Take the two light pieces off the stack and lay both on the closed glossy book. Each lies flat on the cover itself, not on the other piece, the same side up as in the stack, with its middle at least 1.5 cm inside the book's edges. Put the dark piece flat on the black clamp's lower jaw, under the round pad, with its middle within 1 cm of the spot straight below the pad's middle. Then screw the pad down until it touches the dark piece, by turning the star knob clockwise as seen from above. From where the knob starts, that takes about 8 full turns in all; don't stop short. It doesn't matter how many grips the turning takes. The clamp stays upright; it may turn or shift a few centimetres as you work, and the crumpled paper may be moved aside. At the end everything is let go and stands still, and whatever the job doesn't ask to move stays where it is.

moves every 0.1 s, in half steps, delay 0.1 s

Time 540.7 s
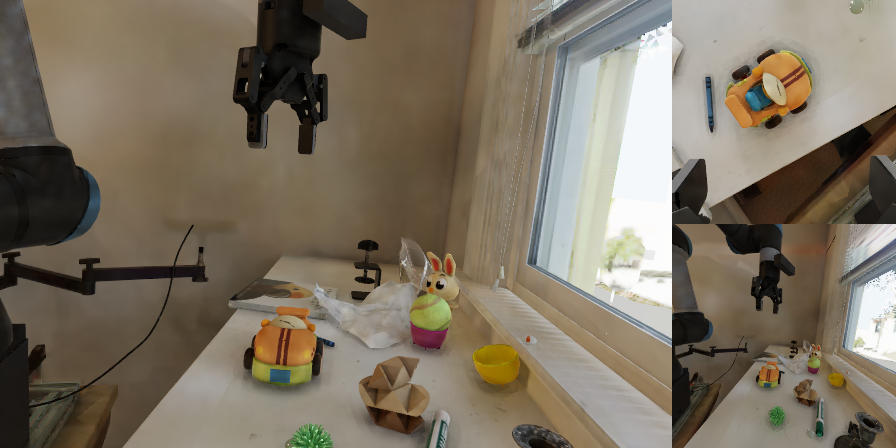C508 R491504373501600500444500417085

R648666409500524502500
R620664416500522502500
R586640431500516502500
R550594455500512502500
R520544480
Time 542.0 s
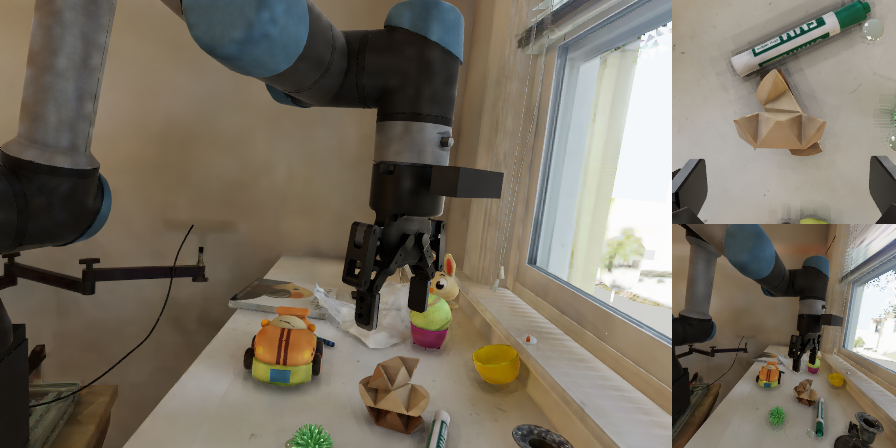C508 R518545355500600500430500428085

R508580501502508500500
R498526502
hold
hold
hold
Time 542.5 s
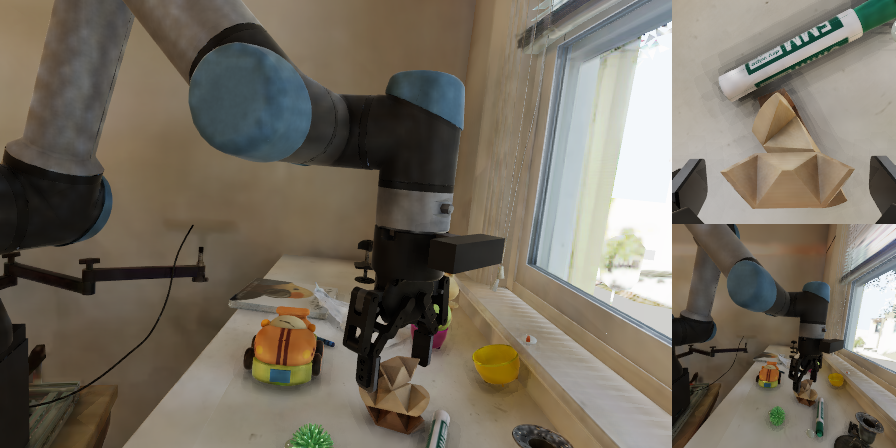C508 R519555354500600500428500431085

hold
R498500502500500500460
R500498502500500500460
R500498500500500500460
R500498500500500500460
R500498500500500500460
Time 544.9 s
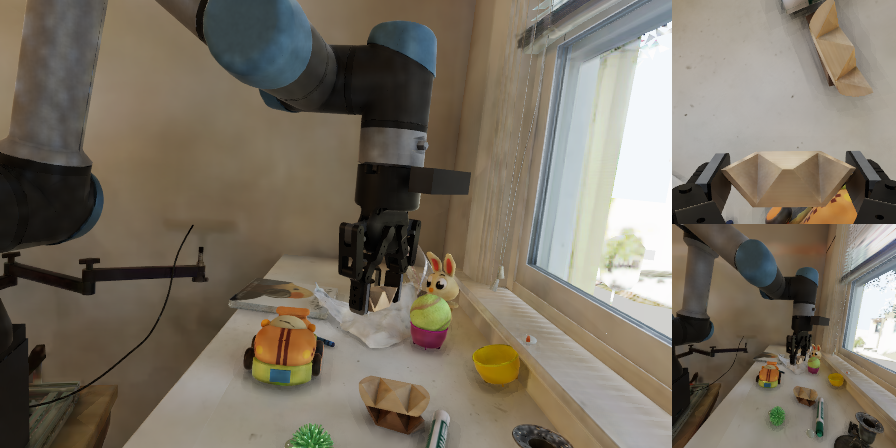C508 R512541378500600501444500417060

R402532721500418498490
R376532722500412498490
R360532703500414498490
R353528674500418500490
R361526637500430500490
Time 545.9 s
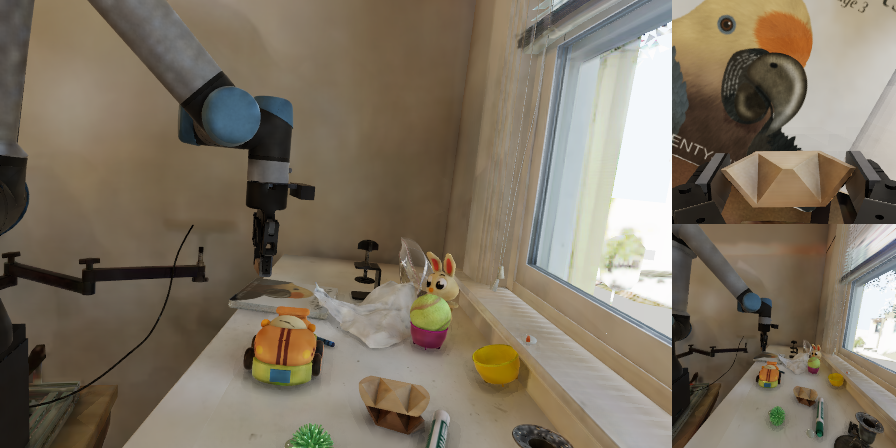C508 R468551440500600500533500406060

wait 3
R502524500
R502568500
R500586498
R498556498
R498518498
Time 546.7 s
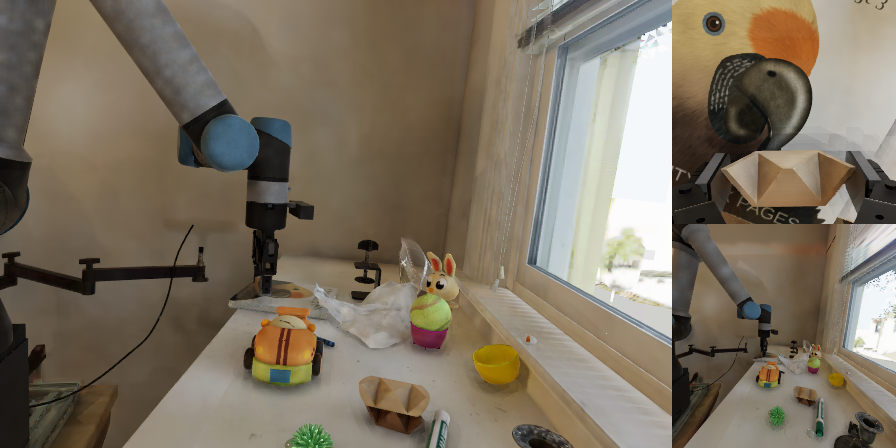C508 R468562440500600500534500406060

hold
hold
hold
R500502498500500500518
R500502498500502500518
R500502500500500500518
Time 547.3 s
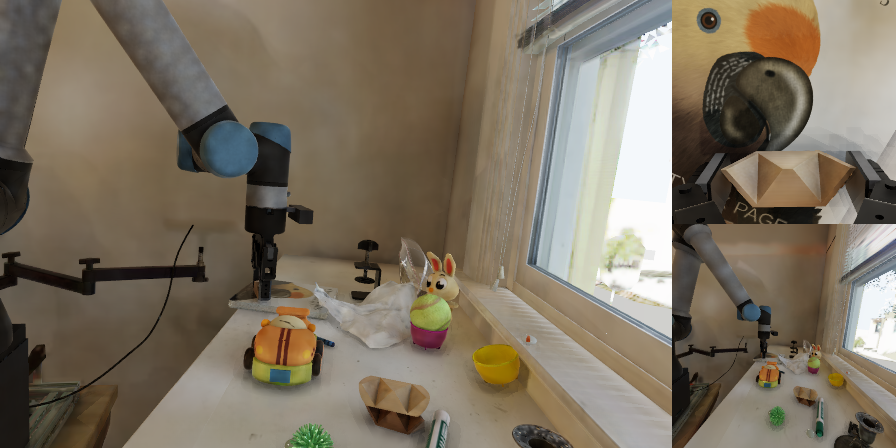C508 R468562440500600500533500406067

R500500500500500500512
R500478500
R500456500
R507430491500500500470
R512418481500500500470
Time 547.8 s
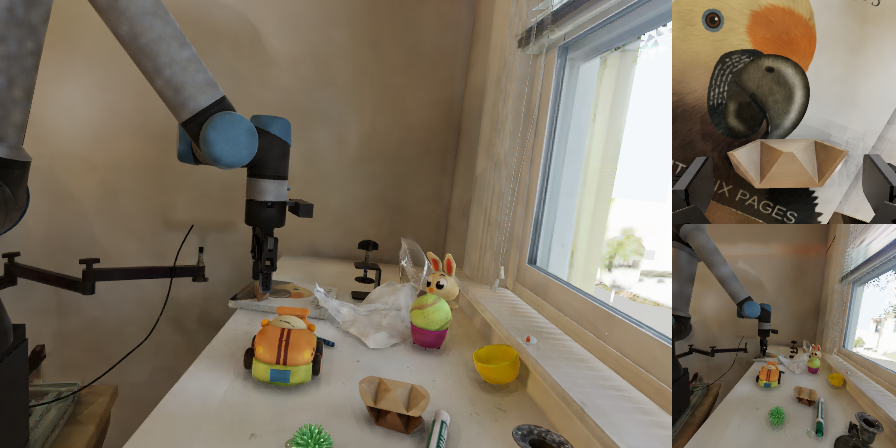C508 R468556439500600500533500406076

R524410463500500500472
R529410453500500500487
R523444466
R509474485
hold
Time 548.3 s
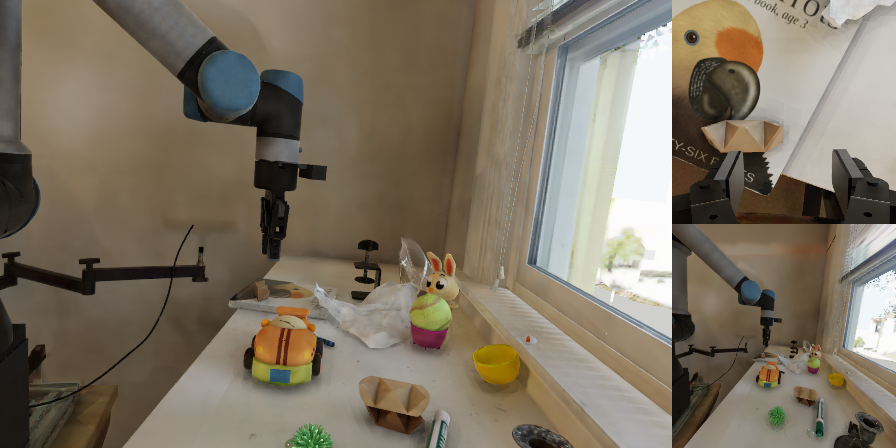C508 R473541432500600500534500406048

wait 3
R515498488500504500500
R558500456500514500500
R613504402500528500500
R653508346500542500500
R668512294500550500500
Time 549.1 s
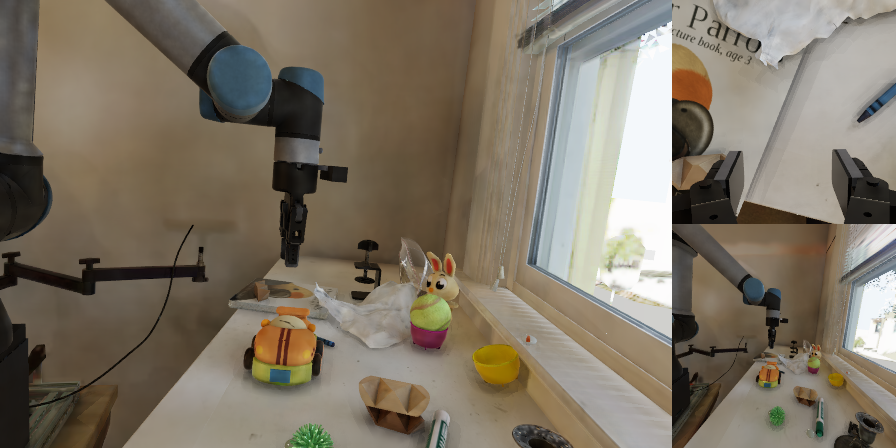C508 R489541417500600500519500402048

R662516255500554500500
R638520235500552500500
R603520244500548500500
R565518286500538498500
R534512358500524498500
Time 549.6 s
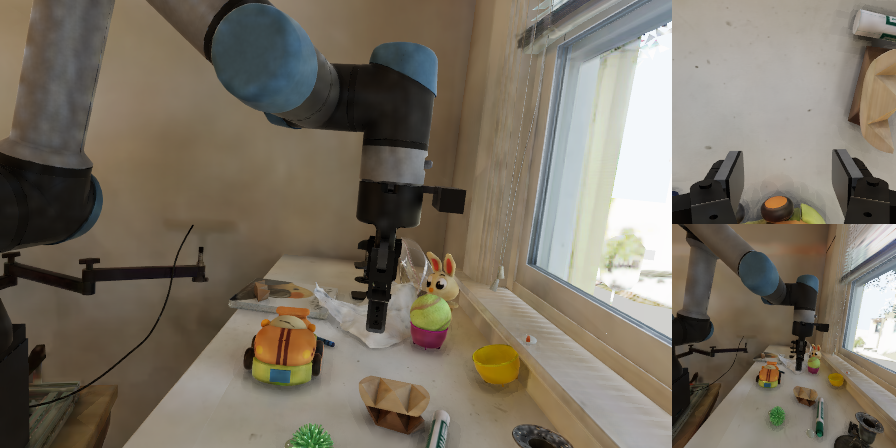C508 R518545361500600500479500402048

R513506434500510500500
R506502483
hold
hold
hold
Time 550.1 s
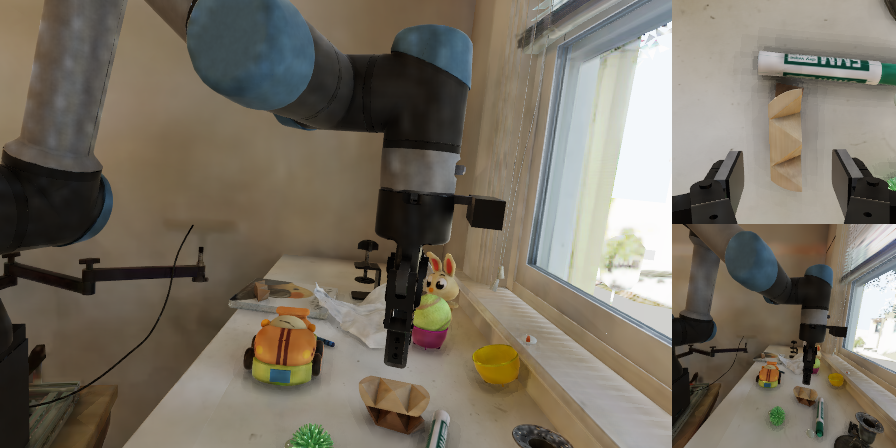C508 R519546353500600500475500403048

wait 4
R502526500
R502574500
R500594502
R498562502
R498520502
hold
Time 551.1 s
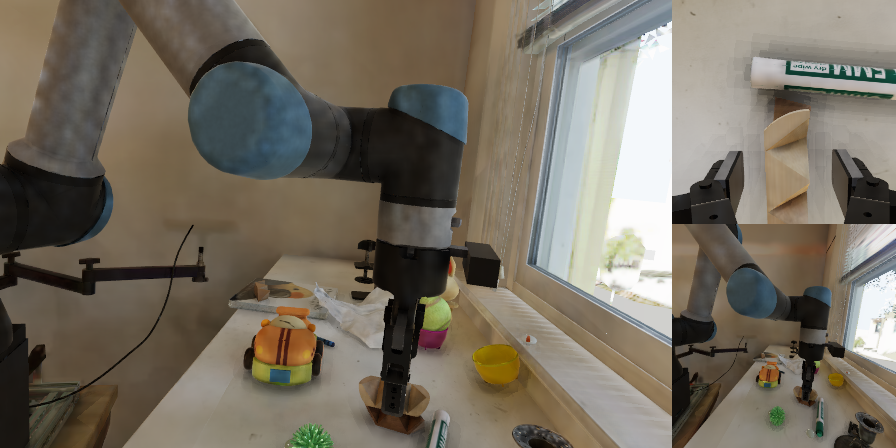C508 R520558353500600500475500403048

hold
hold
R498500500500500500460
R498500500500500500460
R498500500500500500460
R500498500500500498470
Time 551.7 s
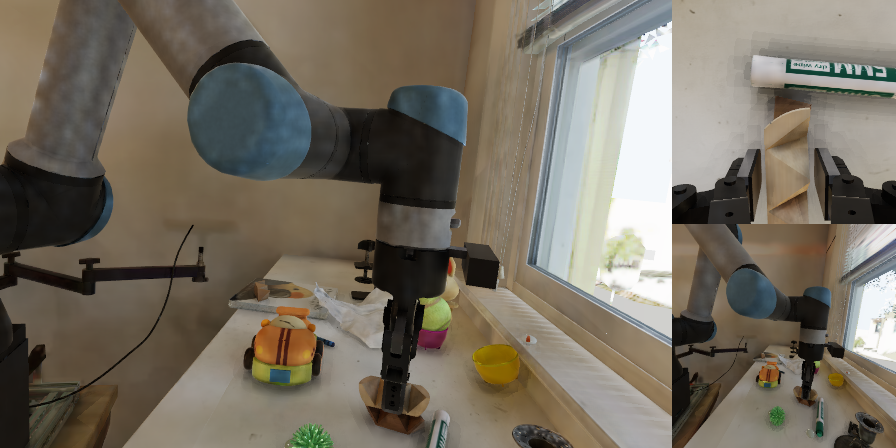C508 R520559353499600500475500403021

R500498500500500498479
R500498500500500500479
R500478500500500500479
R500456500
R495432511
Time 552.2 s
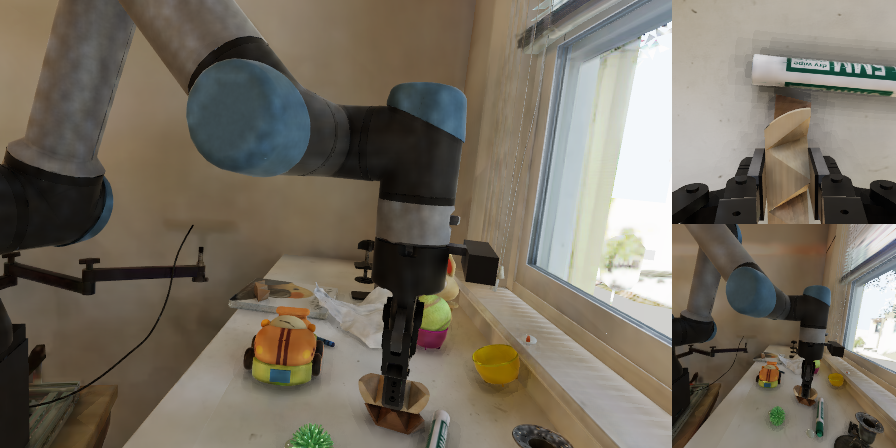C508 R519555353500600500475500403021

R492422519
R486418538
R483418548
R487448535
R495474515
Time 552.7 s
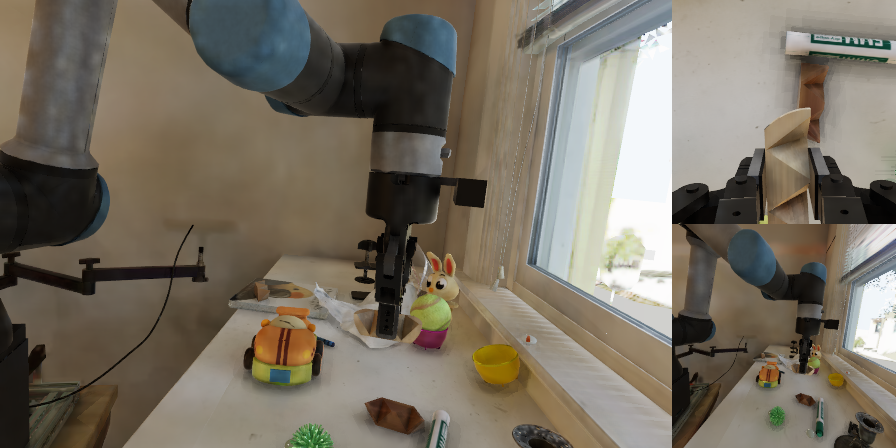C508 R516539360500600500475500403021

hold
hold
R501500514500498500490
R501504554500492500490
R497510613500486500490
R487516668500478500490
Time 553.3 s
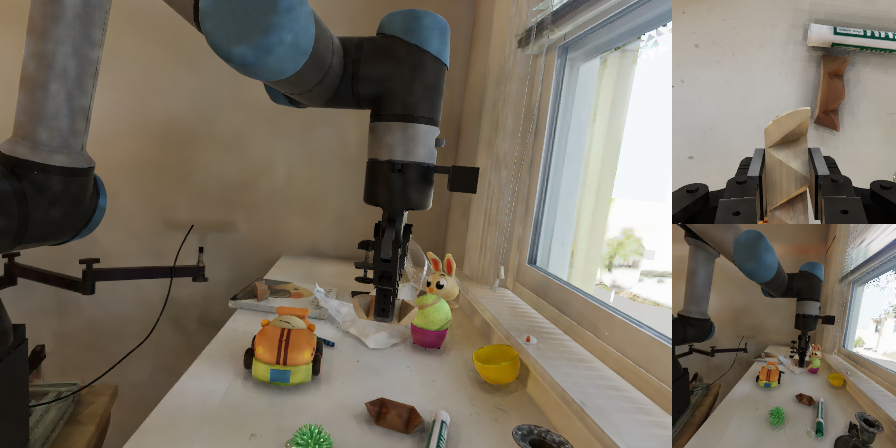C508 R516539369500600500480500402021

R469522710500472500490
R447526734500466500490
R420528747500466500490
R398528741500466500490
R378528727500466502490
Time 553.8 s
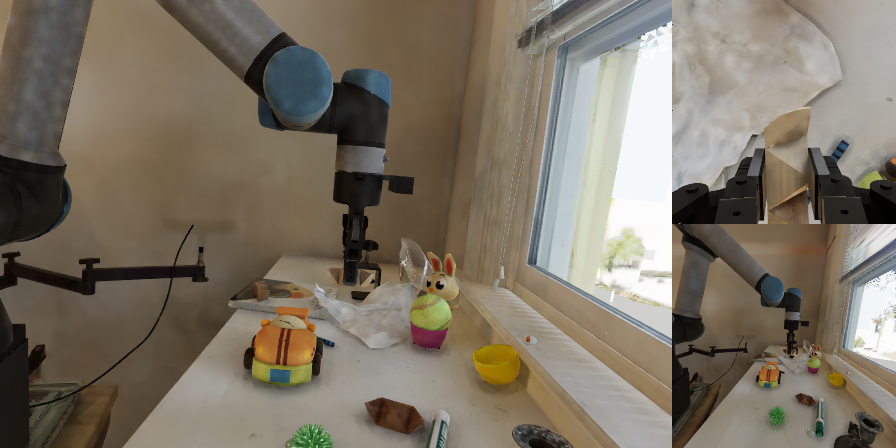C508 R503544422500600500504500400021

R371528698500468502490
R377524659500472500490
R397520617500480500490
R433514571500488500490
R469508529
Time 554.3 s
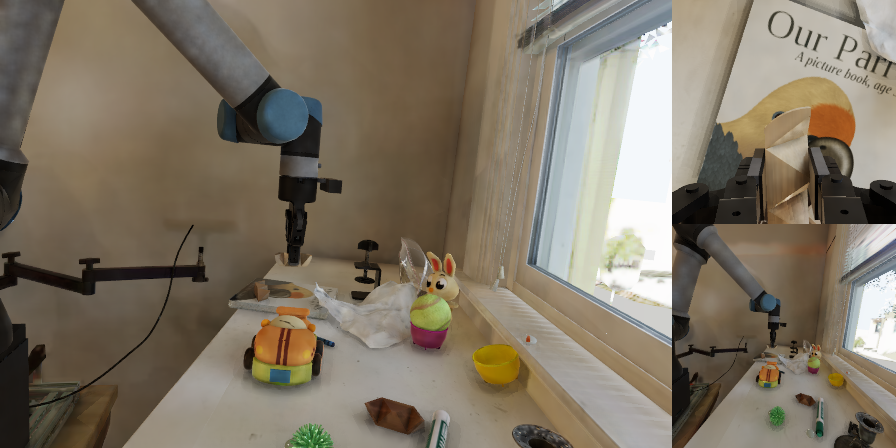C508 R478548456500600500524500403021

R493504507
hold
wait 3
R500526500
R500570500
R500586500
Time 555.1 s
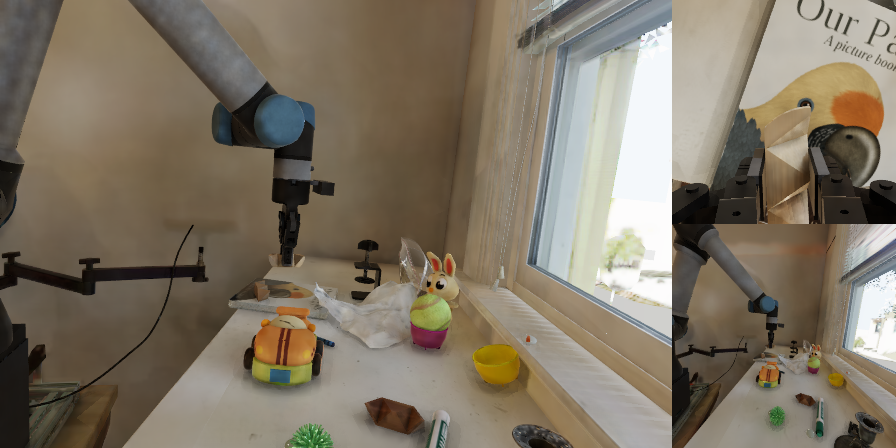C508 R477553457500600500525500403021

R498556500
R500516500
R498500498
R500500498
hold
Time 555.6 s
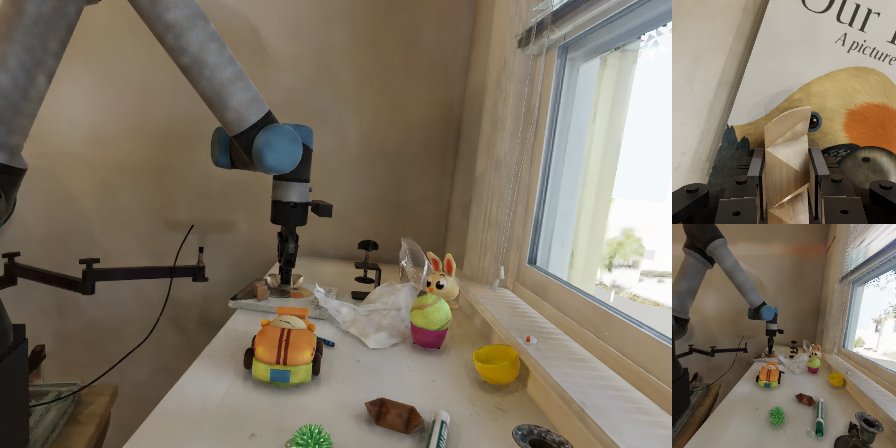C508 R477560457500600500525500403021

hold
hold
R500500500500500500527
R500500500500500500527
R500500500500500500527
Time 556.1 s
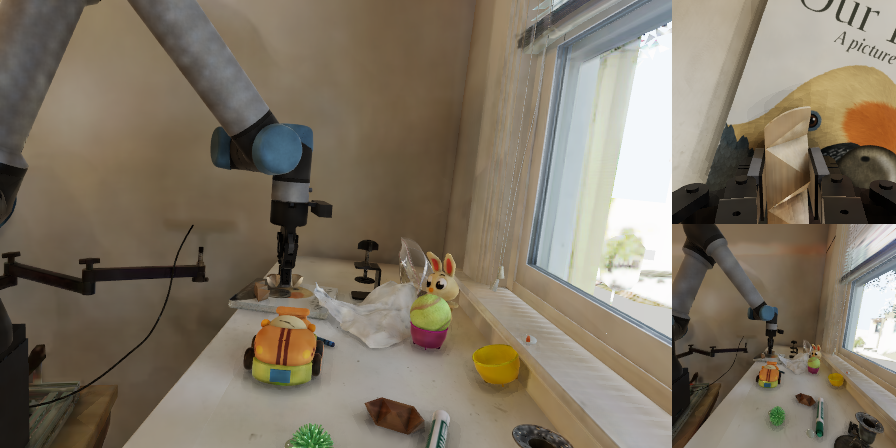C508 R477560457500600500525500403031

R500500500500500500517
R500478500500500500505
R500456500
R505426489
R510414477
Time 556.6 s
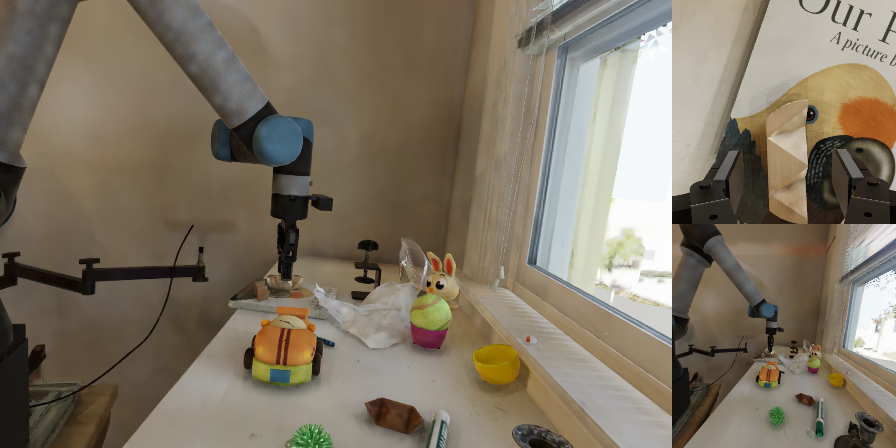C508 R477553457500600500525500403048

R520404456
R524404443
R518438460
R508472483
hold
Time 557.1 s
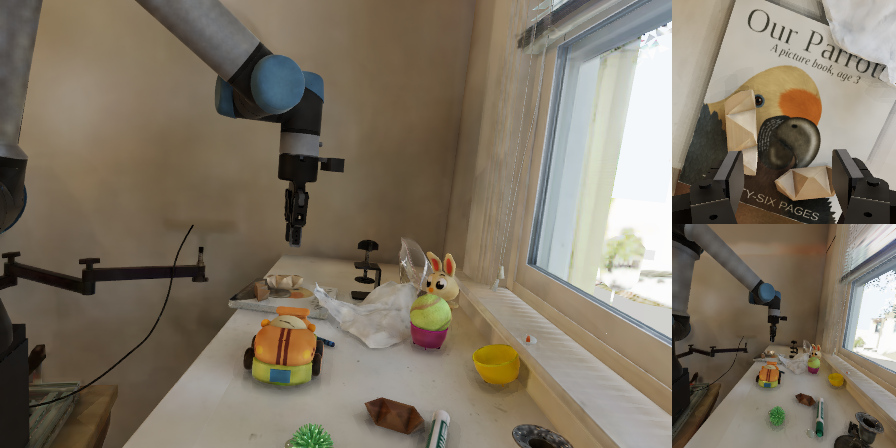C508 R481537448500600500525500403048

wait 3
R506502495
R522508482502504496500
R546516461503510490500
R570524435507516485500
R586532411506518481500
R595536388506522477500
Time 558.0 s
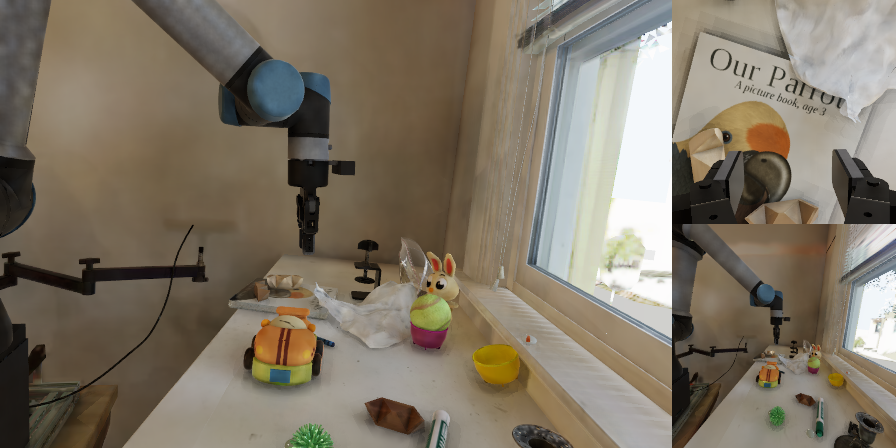C508 R492540438509600503517502401048

R595538368505526473500
R591534348505528471500
R581530331503530472500
R569524322499530470500
R550520320497532470500
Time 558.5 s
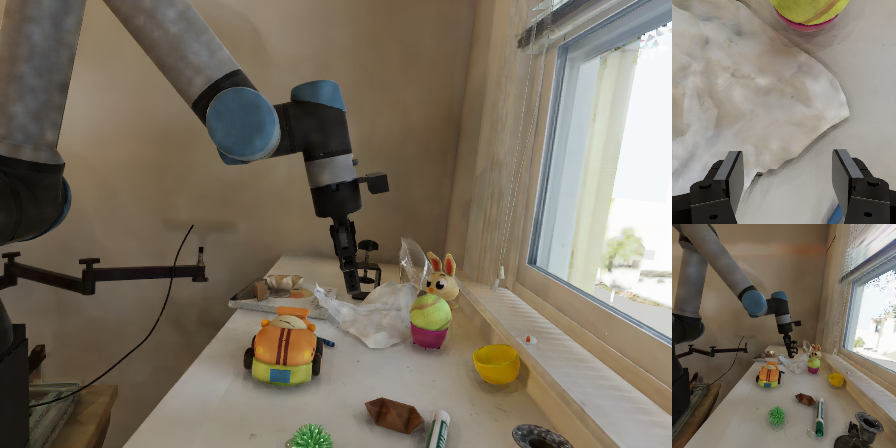C508 R513547403532595502495503400048

R533514324495530470500
R515508332493528473500
R502502345492526477500
R493500366492524481500
R487498391492520485500
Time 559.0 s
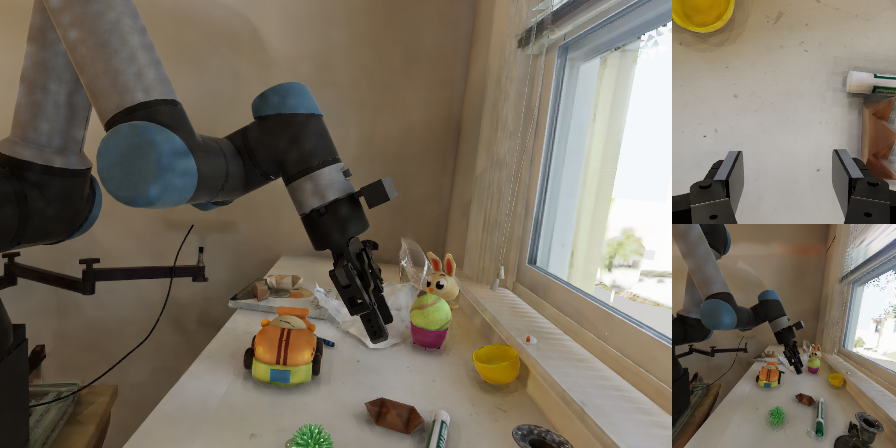C508 R517547365550586487473502404048

R486500419493514487500
R489500451495508492500
R492502479
R496504496
R496504500
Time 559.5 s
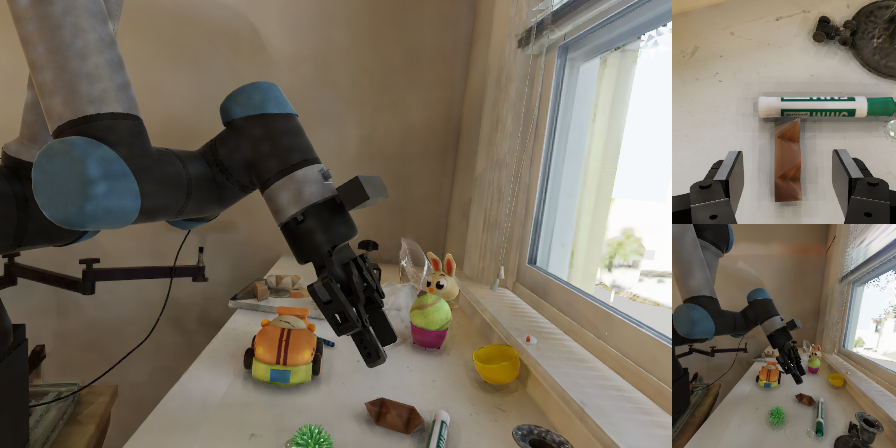C508 R515547354554582481467500406048

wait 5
R502520500
R504566500
R502606500
R498600500500502500500
R496554502
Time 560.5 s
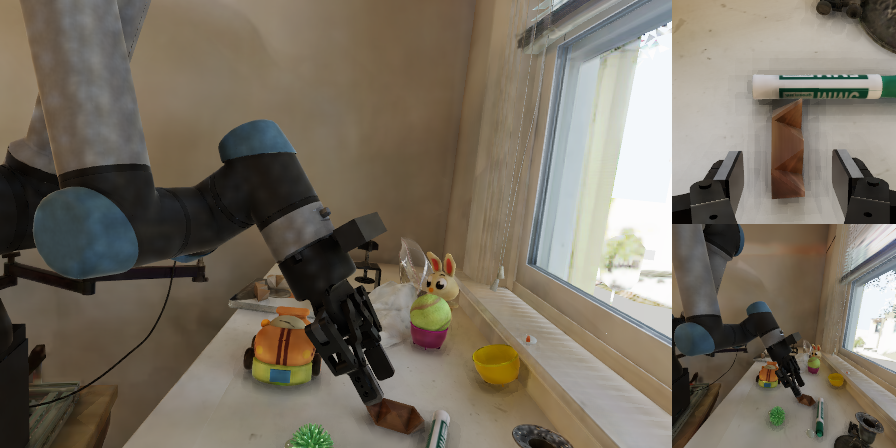C508 R516561354554582481467500406048

R498514500
hold
hold
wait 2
R500500502500500500460
R500500502500500500460
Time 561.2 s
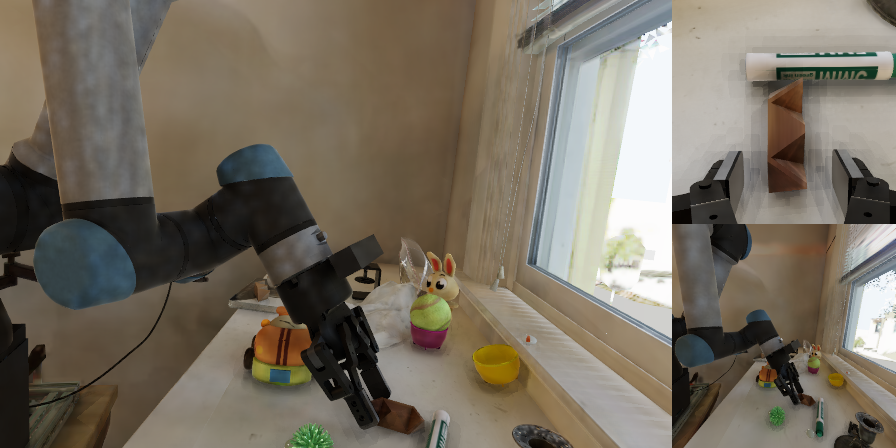C508 R515563354554582481466500406045

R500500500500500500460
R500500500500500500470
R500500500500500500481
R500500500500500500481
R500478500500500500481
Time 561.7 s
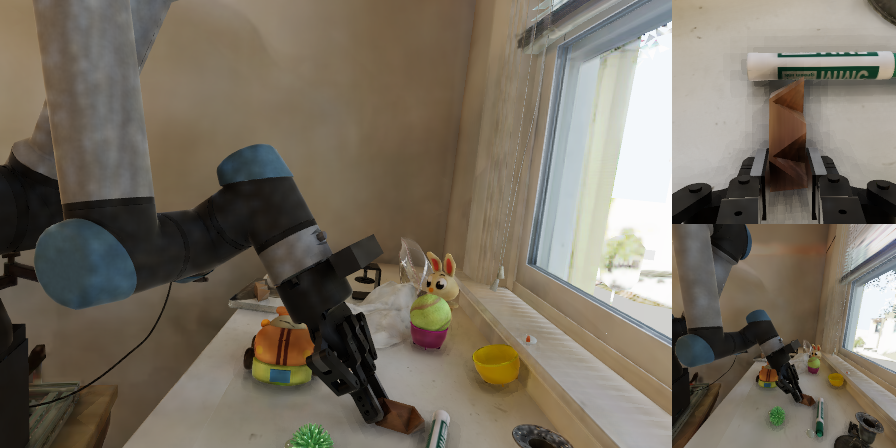C508 R515563354554582481466500406019

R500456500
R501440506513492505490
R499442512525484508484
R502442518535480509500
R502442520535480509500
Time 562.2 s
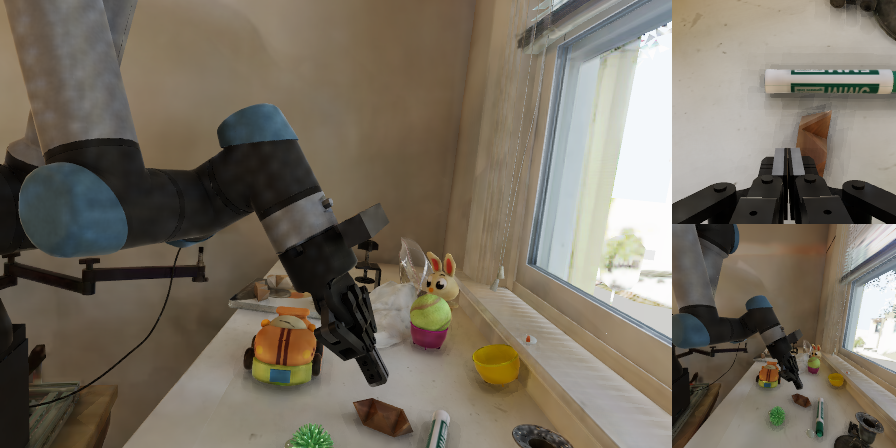C508 R515552356552586496473511404001

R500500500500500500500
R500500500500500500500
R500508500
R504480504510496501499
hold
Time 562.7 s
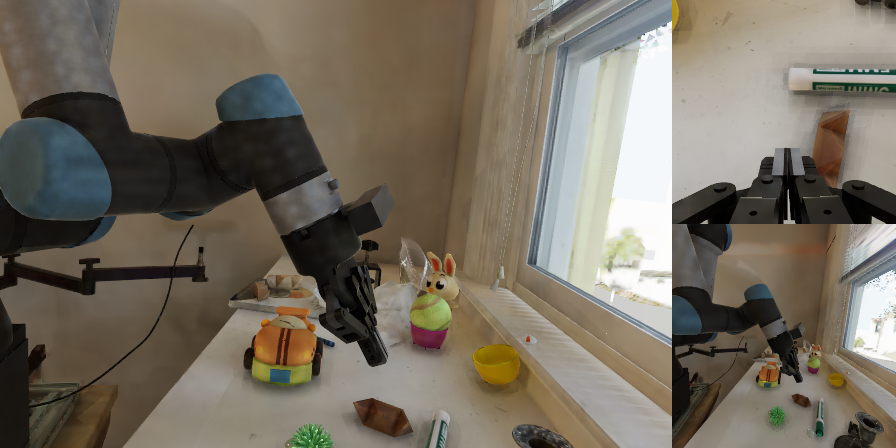C508 R515550358550587503476517404001

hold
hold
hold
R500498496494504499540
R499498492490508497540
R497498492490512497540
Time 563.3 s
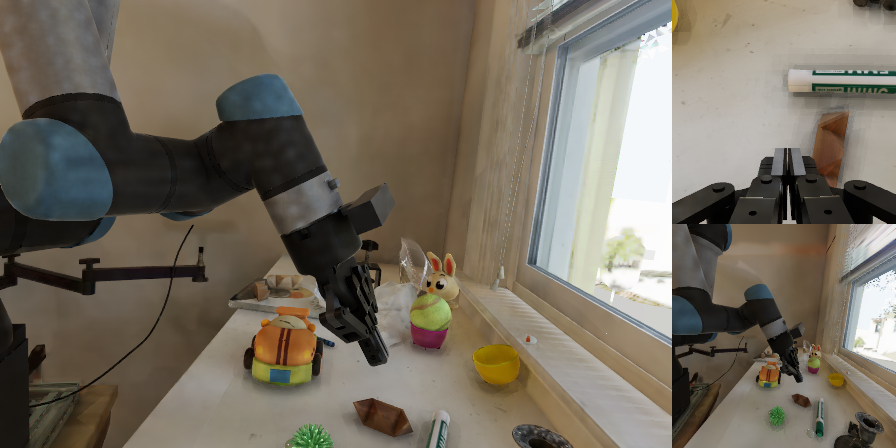C508 R515549357551586499474514405016

R495500494492512497532
R496502496492510499520
R495502494492508499508
R495502494492508499500
R496502496494508497500
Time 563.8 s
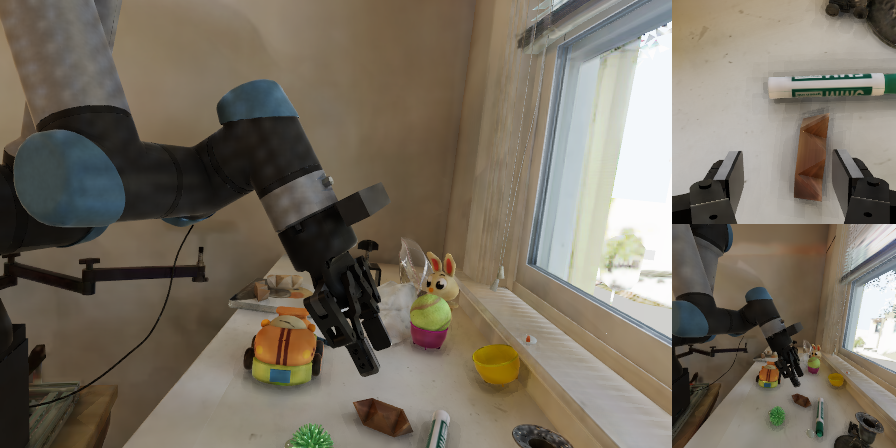C508 R514549355552585489466508406048

R496504496494508499500
R496504498496506498500
R496502496494508501500
R496502496494508499500
R496502496492508499500
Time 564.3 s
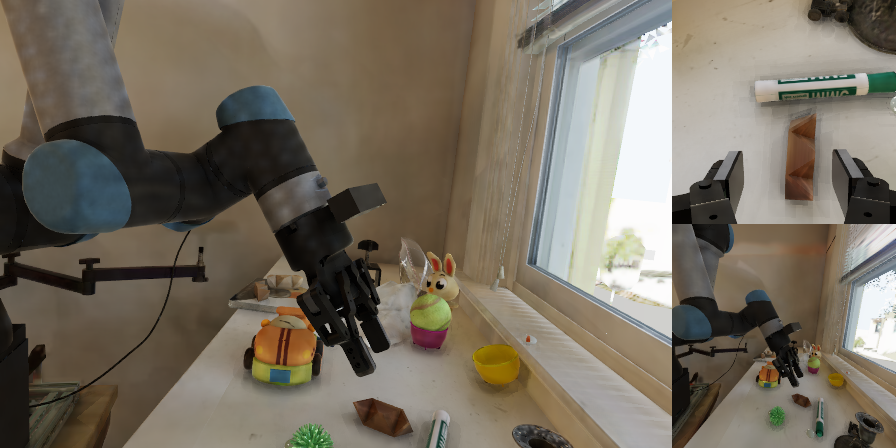C508 R513549354552583482461504408048

R496502496492508499500
R496502496492508499500
R498502496494508499500
hold
hold
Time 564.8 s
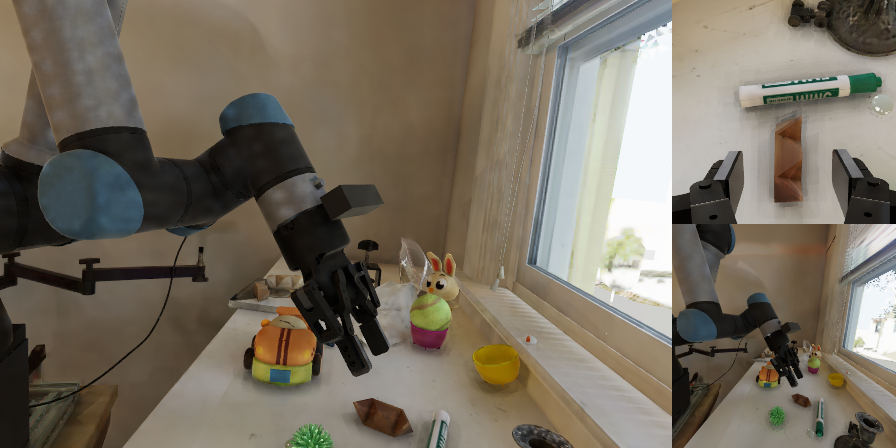C508 R513549353552582474456500410048

hold
hold
R500518500
R500556500
R498592500500504502500
R494586503
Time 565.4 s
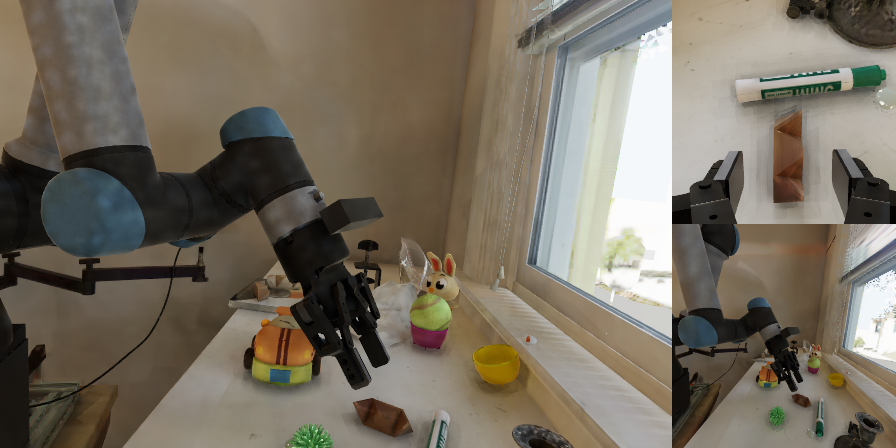C508 R513557353552582474455500411048

R494546503
R498512500
hold
hold
hold
R500500500500500500460
